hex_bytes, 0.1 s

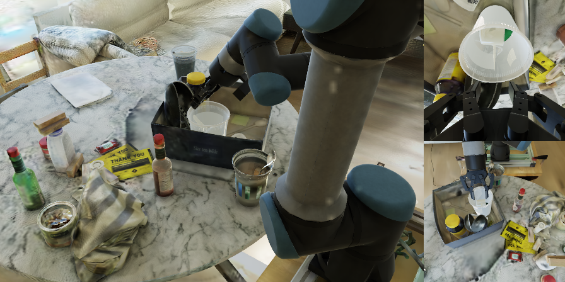R -29 536 854, -48 82 31, -53 0 -85, 45. Camera 715, 0 62 78, 100 0 0

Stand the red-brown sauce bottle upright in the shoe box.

7D387480F7D18607D9776
